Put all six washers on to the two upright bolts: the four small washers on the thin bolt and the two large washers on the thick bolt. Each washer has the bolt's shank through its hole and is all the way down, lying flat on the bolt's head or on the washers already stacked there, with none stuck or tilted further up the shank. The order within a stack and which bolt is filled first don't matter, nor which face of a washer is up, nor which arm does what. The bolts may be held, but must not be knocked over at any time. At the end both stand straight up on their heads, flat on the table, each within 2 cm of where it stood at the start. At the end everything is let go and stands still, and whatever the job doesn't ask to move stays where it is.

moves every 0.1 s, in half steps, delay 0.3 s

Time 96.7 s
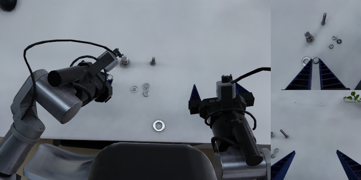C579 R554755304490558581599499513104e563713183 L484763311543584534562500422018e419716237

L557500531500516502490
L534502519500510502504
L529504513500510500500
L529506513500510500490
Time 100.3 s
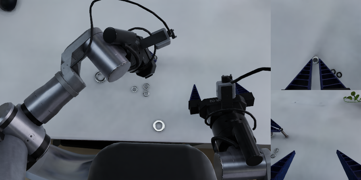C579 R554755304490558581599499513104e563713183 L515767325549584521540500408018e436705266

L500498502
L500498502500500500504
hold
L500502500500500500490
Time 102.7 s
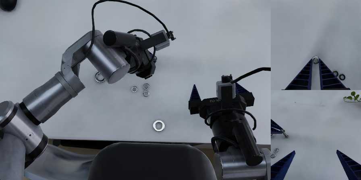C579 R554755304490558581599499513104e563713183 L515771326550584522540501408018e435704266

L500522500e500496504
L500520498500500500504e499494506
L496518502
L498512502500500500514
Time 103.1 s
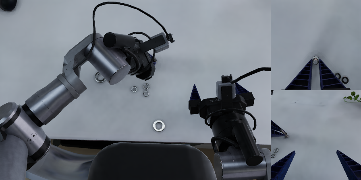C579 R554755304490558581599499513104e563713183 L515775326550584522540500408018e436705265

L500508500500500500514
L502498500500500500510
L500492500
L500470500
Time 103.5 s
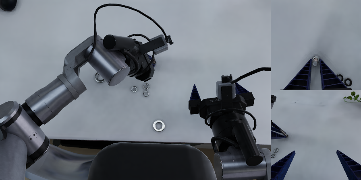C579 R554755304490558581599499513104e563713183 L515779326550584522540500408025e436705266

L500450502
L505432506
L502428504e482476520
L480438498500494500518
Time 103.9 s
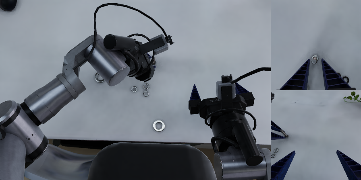C579 R554755304490558581599499513104e563713183 L515776325550584521540500408031e435704266

L457450490500488500518
L440474484502486500510
L436490482502486500500
L432498478500484500500
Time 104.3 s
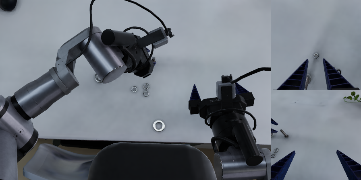C579 R554755304490558581599499513104e563713183 L512763325549584523543500410043e429701268

L457496488500490498500
L456498486500492498500
L442496483500488500500
L430500482500484500500
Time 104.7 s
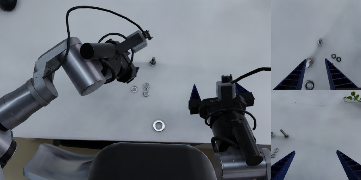C579 R554755304490558581599499513104e563713183 L499761321546584529553500415048e417702262

L457498488500490500500
L459514490500490500500
L449526489500486500500e475514452
L440534484500484500500e473514446
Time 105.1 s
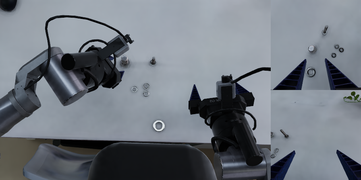C579 R554755304490558581599499513104e563713183 L488761318543584532559500420048e409702255

L465520489500490498500
L482524496500492500500
L488530499500492500500
L489536495498492500500
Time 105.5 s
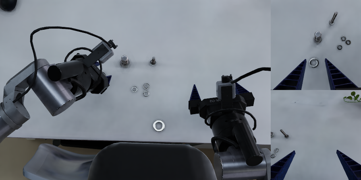C579 R554755304490558581599499513104e563713183 L478766316541584536566500425048e404704248

L492530497500494500500
L494522497500496500500
L494518497498496500500
L496516498
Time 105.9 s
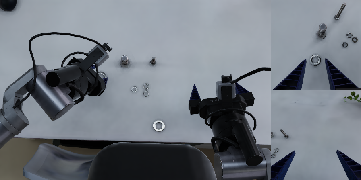C579 R554755304490558581599499513104e563713183 L476772315539584538570501429048e404705244

L496514498500496498500
L496514498
L496514498500496500500
L496512500
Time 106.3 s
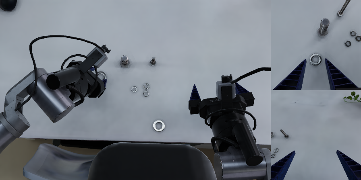C579 R554755304490558581599499513104e563713183 L475775315538584539572500430048e404706243

L500506498
hold
hold
hold
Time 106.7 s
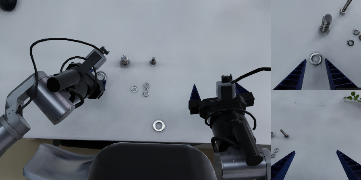C579 R554755304490558581599499513104e563713183 L474777315537584540573500432048e405707241

L500512500
L500522498
L500524496
L500518498
L500512500
L498508500
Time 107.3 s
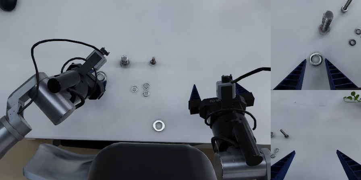C579 R554755304490558581599499513104e563713183 L474780315537584540573500432048e405708241

L498504500
hold
L500502500500500500477
L500502500500500500477
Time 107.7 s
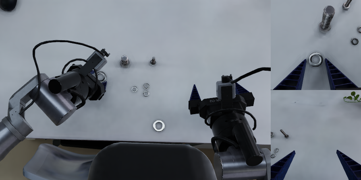C579 R554755304490558581599499513104e563713183 L474782315537584540573500432048e406709240

L500500500500500500487
L500500500500500500492
L500500500500500500492
L500500500500500500492
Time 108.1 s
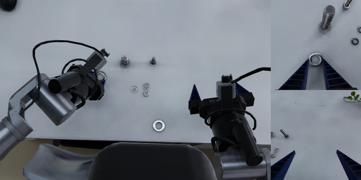C579 R554755304490558581599499513104e563713183 L474782315537584540573500432034e406709240

L500494500
L500488500
L500470500
L500456502
L501468506
L503486506
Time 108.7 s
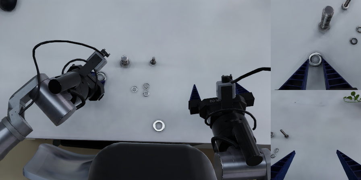C579 R554755304490558581599499513104e563713183 L474781314537584540573500432034e406708241

L500496502
L500498502
L500498504
L500498504
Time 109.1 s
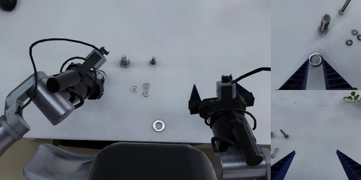C579 R554755304490558581599499513104e563713183 L474776314537584540573500432034e404707241

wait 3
L504480502500504500490
L508464503500508500490
L517438512502514500490
L521424514500518500490
L528446519502514500490
L526482518502510502490
L523502508500508502490
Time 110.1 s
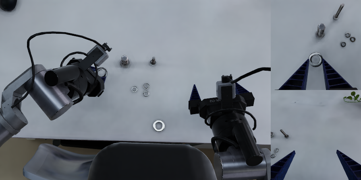C579 R554755304490558581599499513104e563713183 L476768315540584536568499427034e403704245

L517502506
L515500505500504500490
L512500503
L512502503498504500490
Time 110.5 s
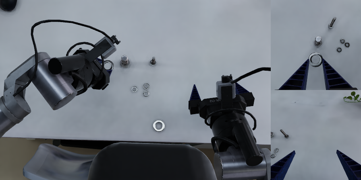C579 R554755304490558581599499513104e563713183 L481763318542584535563500423034e405703251

L512502503
L511500505500504500490
L508502501
L504502500
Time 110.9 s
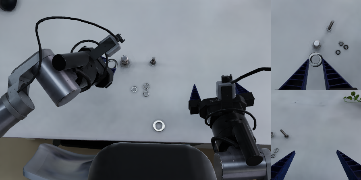C579 R554755304490558581599499513104e563713183 L484763320543584533562500421034e407703253

hold
hold
hold
hold
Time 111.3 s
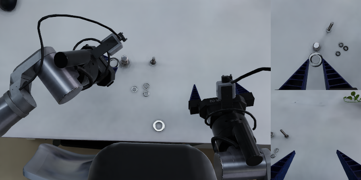C579 R554755304490558581599499513104e563713183 L485763320544584533560500420034e409703255

L508502503
L517502510
L522502516
L520502516
L513502509
L511502507
L511502507
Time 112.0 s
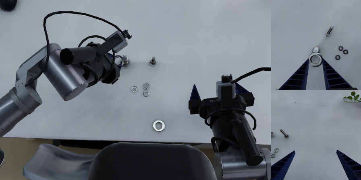C579 R554755304490558581599499513104e563713183 L488763322544584533560500420034e411703256

L511502509
L511502507
L509504505
L505506506
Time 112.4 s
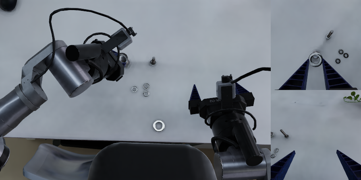C579 R554755304490558581599499513104e563713183 L491763324544584533560500420034e414703258

L500508504
L500508500
L500504500
hold
